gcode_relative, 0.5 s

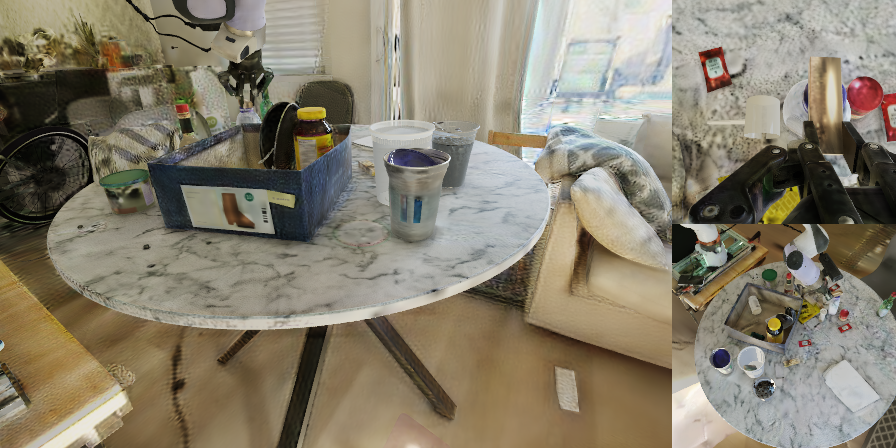R 723 139 151, 27 51 -82, 88 -47 0, 24. Camera 92 -646 280, 69 56 -46, 61 -79 -5

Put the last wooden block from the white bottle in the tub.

G91 G1 X-3.0 Y-12.3 Z25.0 A-1.4 B1.0 C0.1 S0.0
